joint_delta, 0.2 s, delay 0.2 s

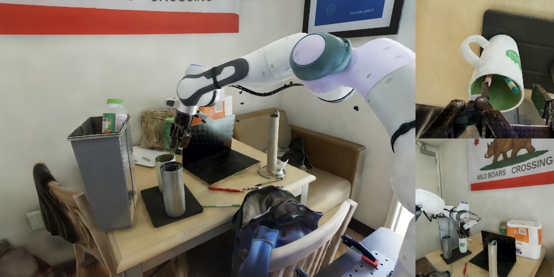R joints -17 53 37 -70 -17 127 -78, 785 161 200, 13 29 -95, -99 2 -13, 54. Camera -58 507 586, 80 -48 -36, -52 -85 -3

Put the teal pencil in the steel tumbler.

R514528494521493515499456
